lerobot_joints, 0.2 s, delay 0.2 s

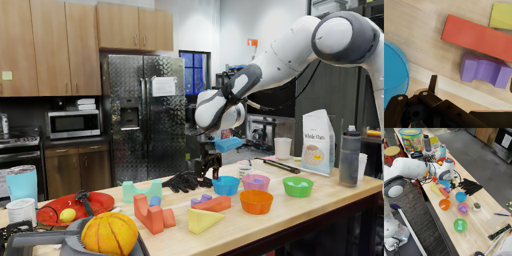R joints 1 13 2 -116 -1 130 -11, 590 31 86, 0 0 -100, -24 97 0, 88. Camera -79 663 440, 76 -63 -15, -64 -77 -2
{"j1.pos": 1.0, "j2.pos": 13.0, "j3.pos": 1.9, "j4.pos": -116.2, "j5.pos": -0.8, "j6.pos": 130.4, "j7.pos": -10.7, "grip.pos": 100}

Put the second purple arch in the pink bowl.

{"j1.pos": 3.2, "j2.pos": 15.1, "j3.pos": 1.8, "j4.pos": -114.8, "j5.pos": -1.1, "j6.pos": 130.9, "j7.pos": 0.1, "grip.pos": 100}
